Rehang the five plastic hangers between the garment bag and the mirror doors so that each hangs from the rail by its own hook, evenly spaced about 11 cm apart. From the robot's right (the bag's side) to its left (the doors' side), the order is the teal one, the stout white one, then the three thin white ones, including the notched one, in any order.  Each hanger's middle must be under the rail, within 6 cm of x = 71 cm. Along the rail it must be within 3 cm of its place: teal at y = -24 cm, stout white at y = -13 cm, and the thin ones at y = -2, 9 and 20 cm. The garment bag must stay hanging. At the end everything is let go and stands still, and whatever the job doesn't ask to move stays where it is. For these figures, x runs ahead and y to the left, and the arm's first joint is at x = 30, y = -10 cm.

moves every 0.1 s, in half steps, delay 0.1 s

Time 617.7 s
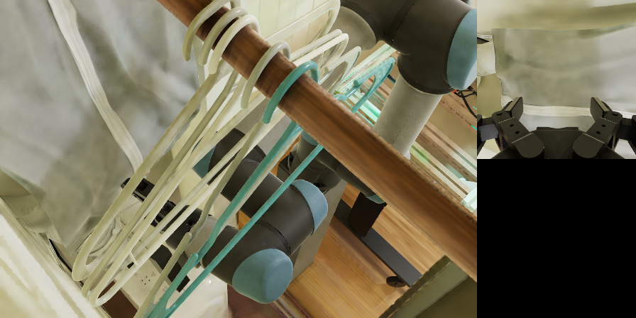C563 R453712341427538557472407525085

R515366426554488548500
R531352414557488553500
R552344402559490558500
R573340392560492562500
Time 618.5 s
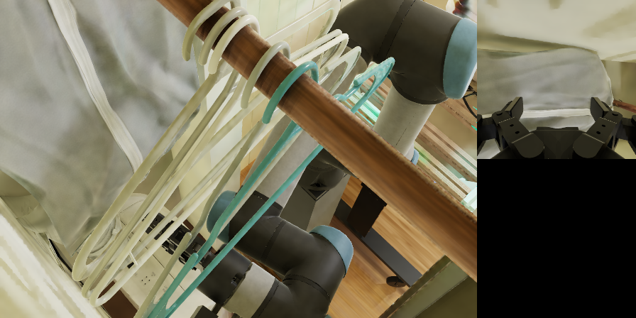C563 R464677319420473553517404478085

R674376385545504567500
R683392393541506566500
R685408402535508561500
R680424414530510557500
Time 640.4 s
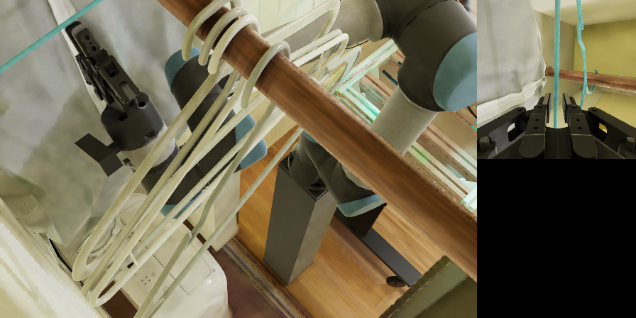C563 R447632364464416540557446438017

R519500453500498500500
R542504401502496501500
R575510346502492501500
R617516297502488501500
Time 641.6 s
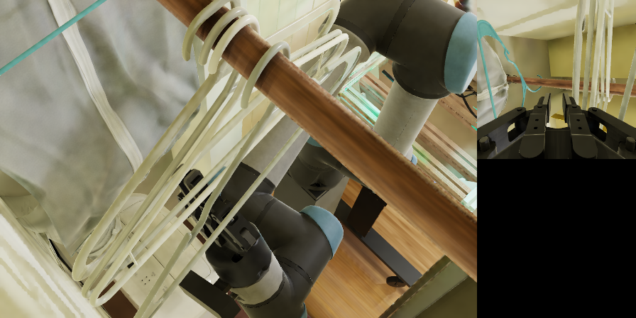C563 R485639314459416536563446445017

R651530421497490495500
R606520449498494496500
R563512472
R533504486
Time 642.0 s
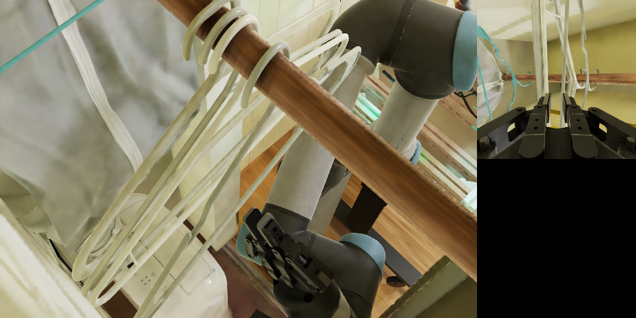C563 R504643304456418536564443448017

R514500493
R505498497
hold
hold
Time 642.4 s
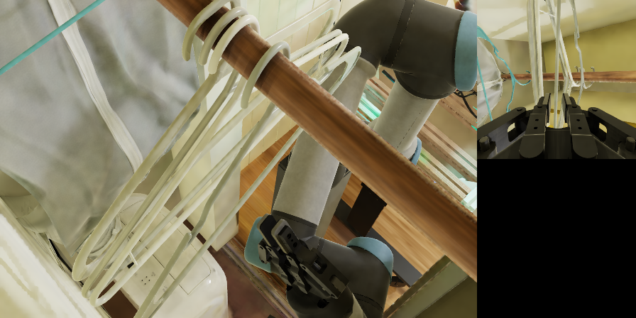C563 R506644303455418535564443448017

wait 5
R495492503
R489484509
R484474513500498500500
R480468517
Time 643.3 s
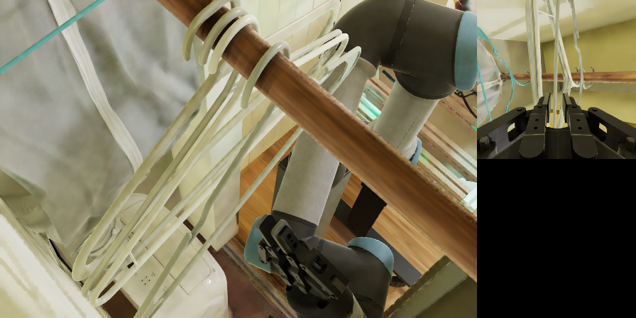C563 R506643303455418535564443448017

R478462520
R478462523
R478460523
R479462522
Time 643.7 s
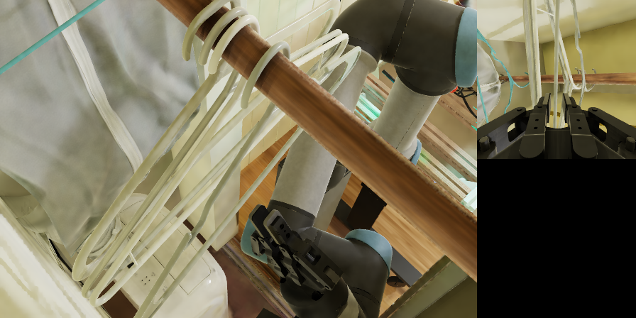C563 R504639304455418535564443449017

R480466520
R484470518
R487474515
R488476514
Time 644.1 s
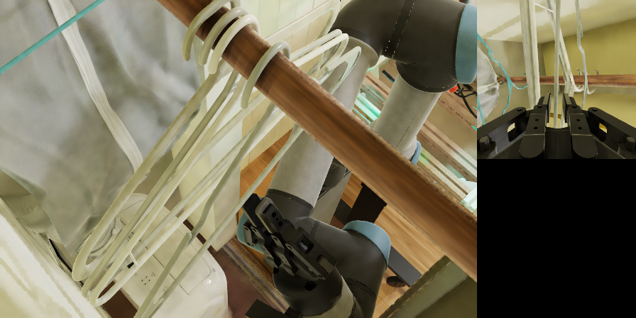C563 R501635306455418535564443449017

R488478514
R488480514
R491484511
R494488510
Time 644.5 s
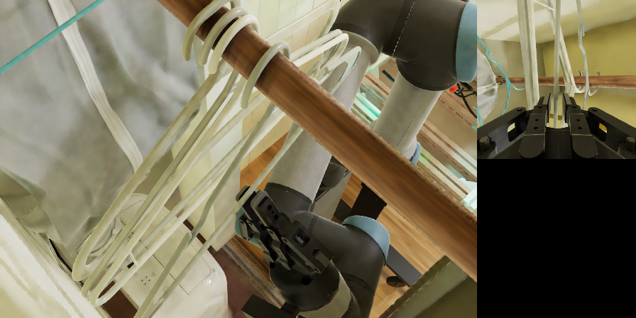C563 R500633307455418535564443449017

R496490507
R496494507
R498494506498498499483
R498496506498498499483
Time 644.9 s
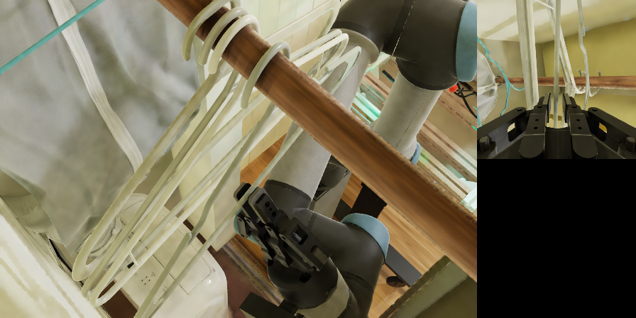C563 R500632308455418535564443449017

R498496506498500499483
R499498504
R500498503499500502494
R502500501500500500494
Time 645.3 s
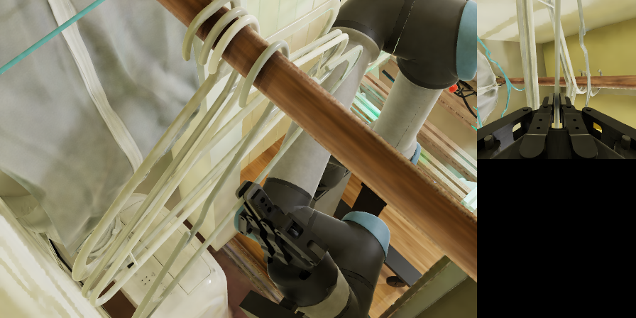C563 R500631308454418535564442450006

R502500501500500500494
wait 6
R501498498
R503496500
R503492500
R502490501
R502490501
R502492501
R502494501
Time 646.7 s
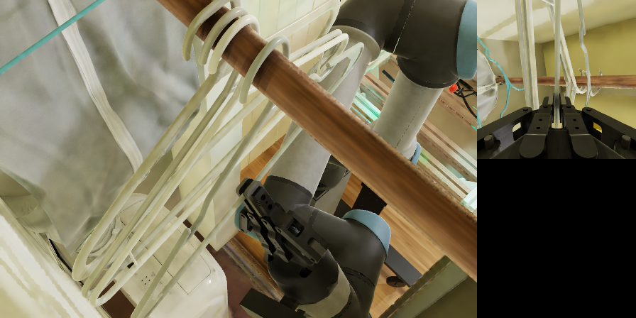C563 R500631309454418535564442450006

R502494501
R502496501
R501496498
hold
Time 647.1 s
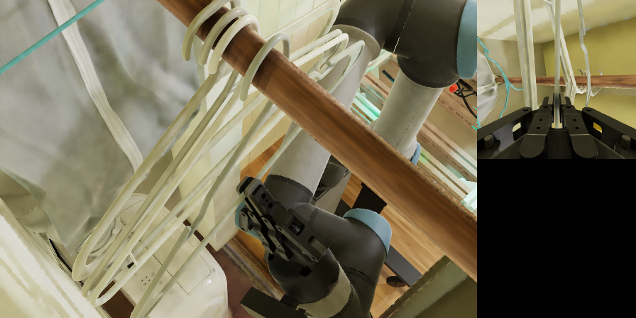C563 R500630309454418535564442450006

hold
hold
hold
hold
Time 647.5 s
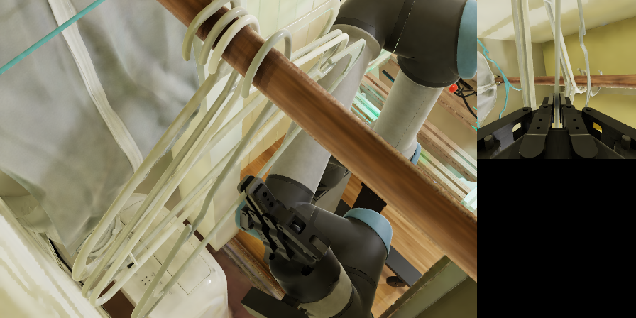C563 R500630309454418535564442450006

hold
R507502485502502501494
R530498455502506501494
R564498415503512503494
R602500379503518503494
R632508357502522501494
R642516361500524500494
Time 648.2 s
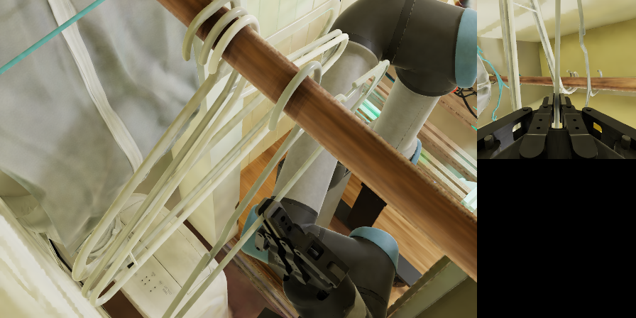C563 R506629300456417536563444446006

R625520386498520499494
R590518424498514499494
R556514456498510499494
R529508478
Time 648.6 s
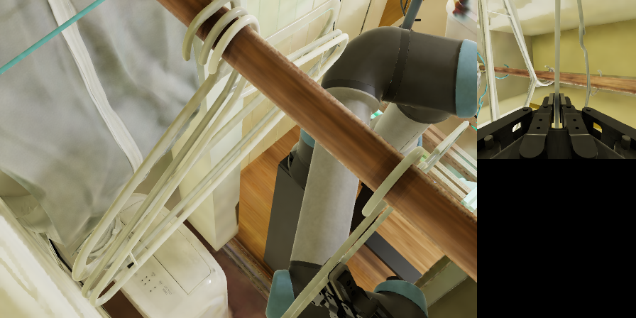C563 R521631286460418540558443441006

R515504489
R507502495
R504502498
hold
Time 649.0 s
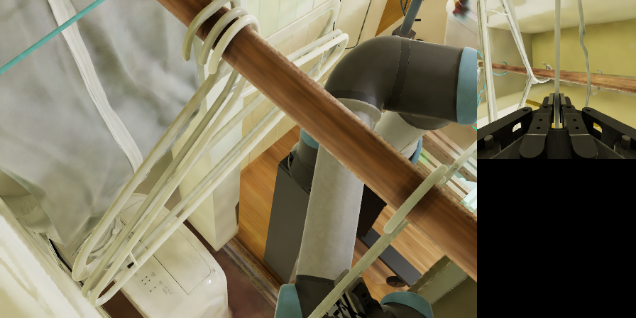C563 R524632284460418541557443441006

hold
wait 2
R497502500
R497504500
R497506500500498500514
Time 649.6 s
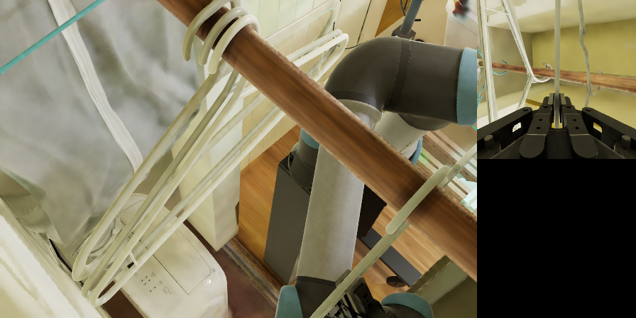C563 R524632284460418541557443440006

R497508500500498500511
R497508500500500500511
R497508500500500500511
R501510498
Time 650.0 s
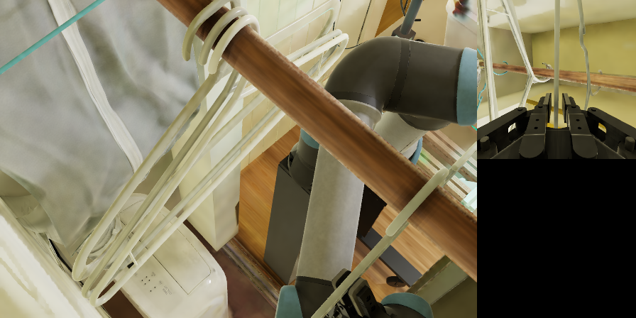C563 R524632284460418541557443441017

R501514496
R504516493
R504516493
R506516492
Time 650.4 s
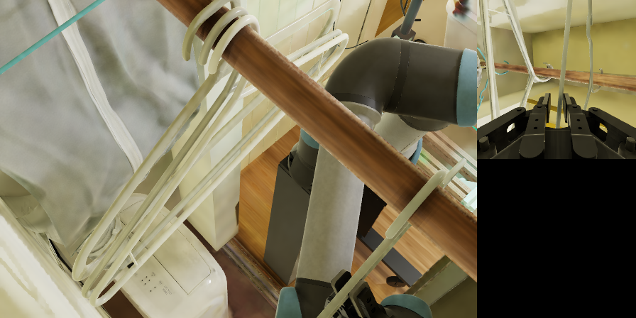C563 R524634283460418541557443441017

R505516494
R505516494
R504514495
R502514494
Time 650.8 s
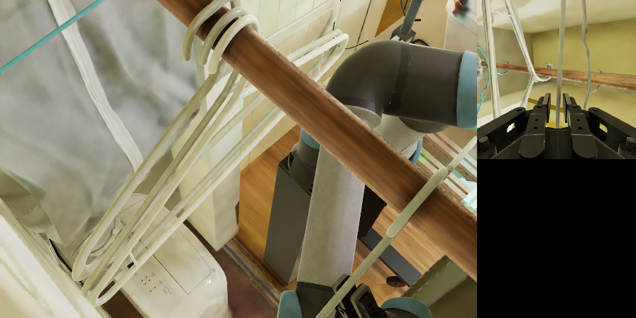C563 R525635283460418541557443441017

R502512494
R502510494
R503510497
R503510497
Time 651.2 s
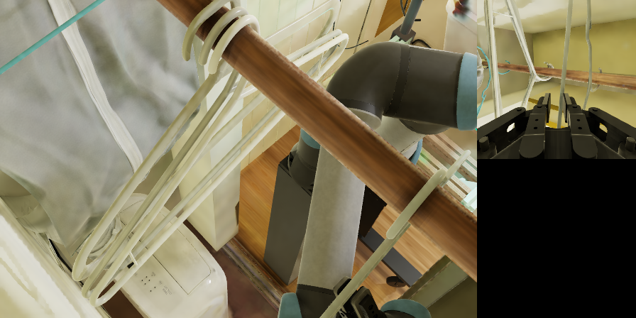C563 R525636282460418541557443441017

R501512498
R501512498
R500512497
R500512497
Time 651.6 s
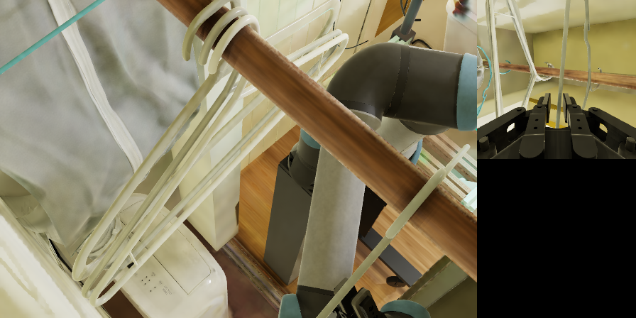C563 R525637282460418541557443441017

R500510497
R501510496
R501510498
R501508498
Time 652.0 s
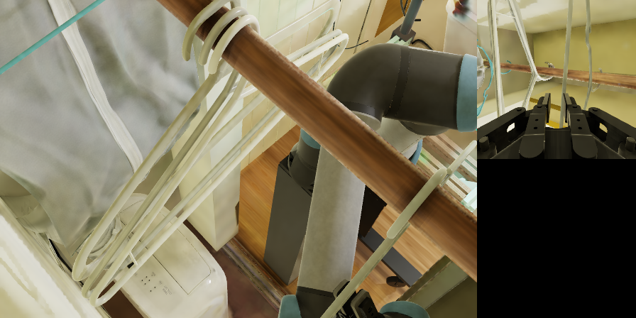C563 R525638282460418541557443441017

R501506498
R500506497
R500504497
R500504497
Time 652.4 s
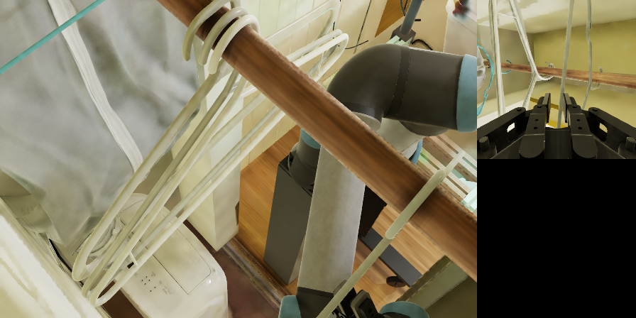C563 R526639282460418541557443441017

hold
hold
hold
R480496514
